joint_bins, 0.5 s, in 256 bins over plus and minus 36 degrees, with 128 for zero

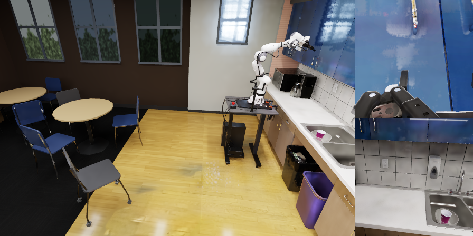R joints 13 -35 -9 -114 -5 137 1, 526 6 818, 84 6 -53, -5 100 4, 70. Camera -818 -2785 1165, -12 88 -45, 99 13 0

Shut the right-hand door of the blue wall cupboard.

127 128 129 127 128 129 127 255
